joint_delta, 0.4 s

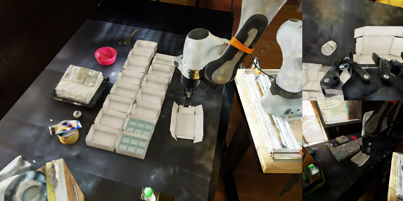R joints 39 8 -37 -154 14 160 0, 413 0 82, 0 0 -100, 16 99 0, 62. Camera 580 717 916, -1 -65 -76, -100 1 0

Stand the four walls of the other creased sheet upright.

R372624674523706590340499
